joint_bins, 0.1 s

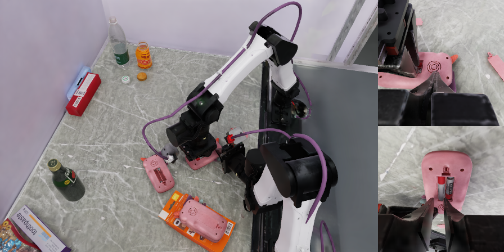R joints 47 121 90 -56 -3 4, 247 -22 40, 1 8 -100, 68 -73 -5, 17. L joints -66 114 22 79 -19 -5, 207 -40 39, 67 -71 -21, -73 -68 2, 0. Camera 216 461 850, 10 -58 -81, -98 -19 1

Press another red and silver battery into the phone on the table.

128 129 129 127 128 128 47 128 128 128 128 128 128 0
